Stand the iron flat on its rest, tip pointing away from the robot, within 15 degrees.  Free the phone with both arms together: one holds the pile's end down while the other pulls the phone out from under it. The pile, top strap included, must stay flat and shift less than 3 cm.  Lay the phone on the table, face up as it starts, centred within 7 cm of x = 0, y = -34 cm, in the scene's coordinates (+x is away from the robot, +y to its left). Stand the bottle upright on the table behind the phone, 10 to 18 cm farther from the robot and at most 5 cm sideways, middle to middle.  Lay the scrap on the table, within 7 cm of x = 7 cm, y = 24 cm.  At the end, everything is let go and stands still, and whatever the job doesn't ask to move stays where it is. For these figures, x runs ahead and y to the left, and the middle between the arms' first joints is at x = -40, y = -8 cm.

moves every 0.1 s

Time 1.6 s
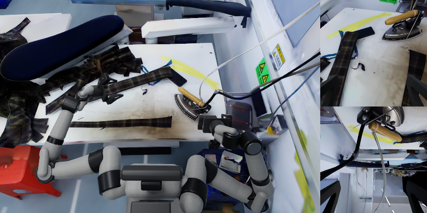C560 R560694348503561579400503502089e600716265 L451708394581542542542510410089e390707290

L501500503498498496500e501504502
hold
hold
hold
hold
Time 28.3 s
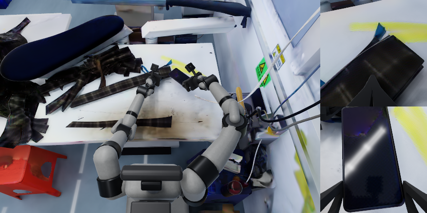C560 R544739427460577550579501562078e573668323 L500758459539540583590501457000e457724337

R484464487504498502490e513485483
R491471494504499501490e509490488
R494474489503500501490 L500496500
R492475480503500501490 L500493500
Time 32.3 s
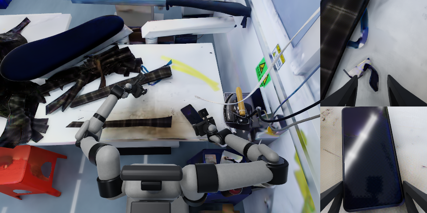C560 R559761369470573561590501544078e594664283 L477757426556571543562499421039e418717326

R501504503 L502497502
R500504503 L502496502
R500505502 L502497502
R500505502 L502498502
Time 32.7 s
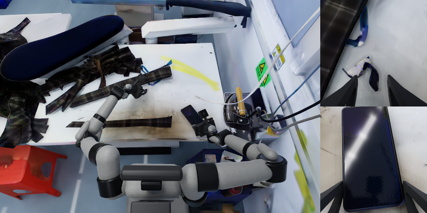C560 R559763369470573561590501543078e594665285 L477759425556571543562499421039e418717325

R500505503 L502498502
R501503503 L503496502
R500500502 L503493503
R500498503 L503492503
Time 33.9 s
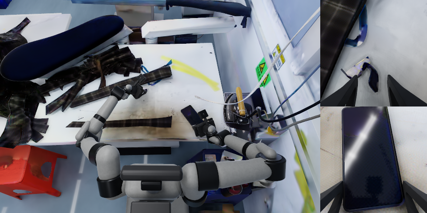C560 R560765369470573561590500543078e595666286 L478759425556570543561500421039e418718325

hold
hold
hold
R500500500500500500514 L502505501
R499500500500500500513 L504510501
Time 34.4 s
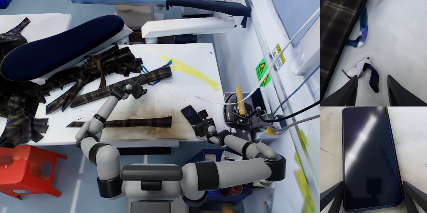C560 R560765369470573562590500543083e595666286 L478760426556570544561501421039e418718325

R500500500500500500512 L503510500
L502507499
R501494497 L500507500
R501487495 L500508499
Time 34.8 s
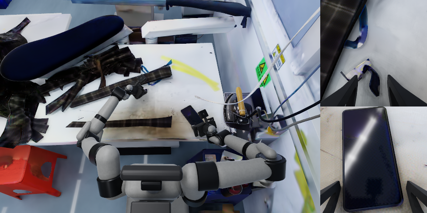C560 R560764370471573562590500543089e594665285 L478761426556570544561501421039e419718326

R504476489499501499500 L500508499
R505471481 L501507499
R505479486 L501506499
R508482484498502499500 L501506499
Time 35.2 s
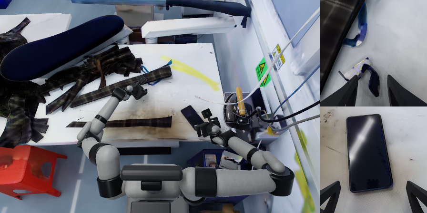C560 R563755365473574562591499542089e594661274 L478763426556570544561501421039e419719325

R507482476495502499500 L500506499
R508478476496503499500 L500505499
R506485486 L501505499
R501489487 L500504500
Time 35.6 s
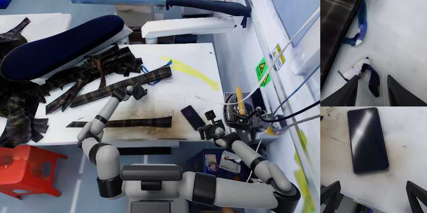C560 R566748358476577559592498539089e592659262 L478763426556570544561501421039e419719325

R501491485498501500500 L500504500
R503490486498501500500 L500504499
R502491489498501500500 L501504499
R501493490 L501504499
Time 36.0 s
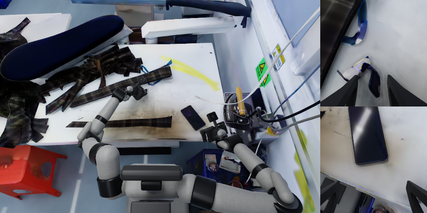C560 R568745353478579558593498538089e591659256 L478764426556570544561501421039e419720325

R498495493 L501503499
R499496494499500501500
R498496493 L500501500
R499495493499500500500 L500501500
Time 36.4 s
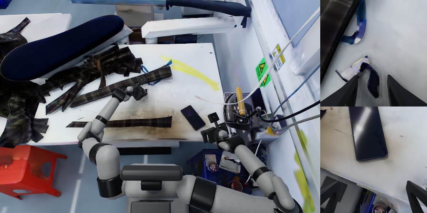C560 R568744351478579557593499537089e590659253 L478765426556570544561501421039e419720325

R499495494
R499495494499500500500 L499502500
R498496496
R496498498
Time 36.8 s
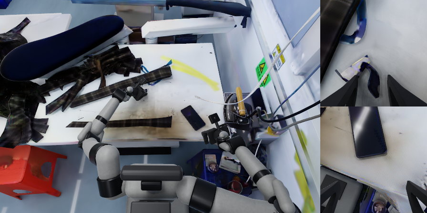C560 R569743350479580556593498536089e590660250 L478765426556570544561501421039e419720325

R496498499
R496498499
R496498499
R496498499
R498499499
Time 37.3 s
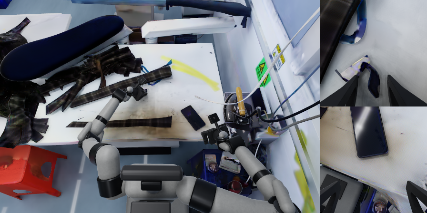C560 R568743349479580556593499537089e590660250 L478765426556570544561501421039e419720325

hold
hold
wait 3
L500502500
L500503500
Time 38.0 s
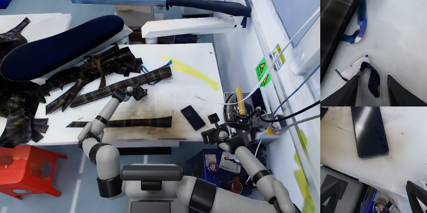C560 R568743349479580556593499537089e589660250 L478765426556570544561501421039e419720325

L501503500
L501504499
L500504499
L500504498
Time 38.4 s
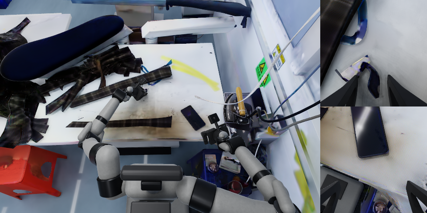C560 R568743349479580556593499537089e589660250 L478765427556570544561501421039e420720325

L500504498
L500504498
L500504498
L500504498
L500504498
L500503499
R502502499500501501500e500500499 L500504498
R507507495500503503500e499501496 L500504498
R515515489500506506500e497501492 L500503498
R525524480499510507500e495499489 L500503498
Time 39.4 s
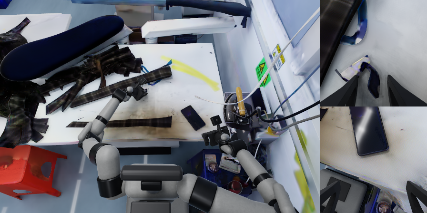C560 R571745347476578558594505533089e588660247 L478765427556570544561501421039e420720325

R535531470498513506500e492496488 L500504498
R542534459497514505500e488491487 L500503499
R547534447496514504500e484486488 L500503498
R551531437495515501500e481480491 L500503498
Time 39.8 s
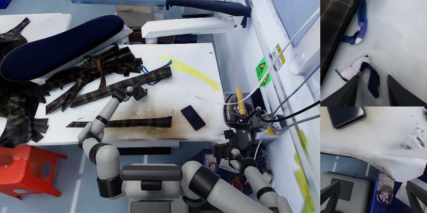C560 R585756331480577560598513516089e583656243 L478765427556570544561501421039e420720325

R550526427494514498500e478475496 L500503499
R545517422492511495500e476471503 L500503498
R541508421491508493500e475469509 L500503498
R534500425490506493500e477470515 L500504498
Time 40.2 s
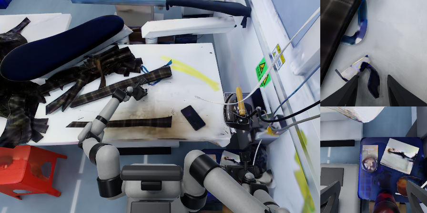C560 R601761303492583555600508502089e575646244 L478765427556570544561501421039e420720325

R527494431490503493500e479473519 L500503499
R520490443491501493500e482478520 L500504498
R514490456492500495500e487484518 L500503498
R509493473495500497500e492490512 L500504498
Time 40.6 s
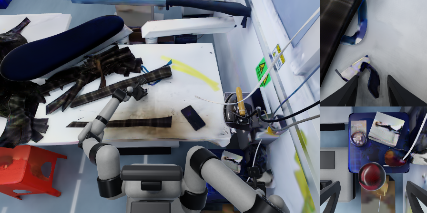C560 R607758285499588547600501499089e568638250 L478765427556570544561501421039e420720325

R505497487497500498500e497496506 L500504498
R503500494 L500503498
R502501496 L500503498
R501501497 L500504498
R501501496 L500504498
R501501497 L500503498
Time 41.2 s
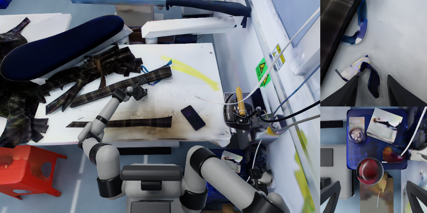C560 R608757283500589546600500499089e567637251 L478765427556570544561501421039e420720325

R501501497 L500503498
R501500498 L500504498
L500503499
L500504498
L500503498
R499508498 L500501498
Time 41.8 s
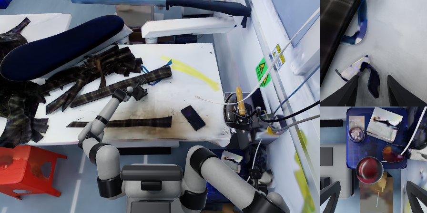C560 R608757282500589545600500500089e568638251 L478765427556570544561501421039e420720325

R498516497 L500499498
R495528496 L500500499499501500492
R494534498 L500500499499500501492
R494529499
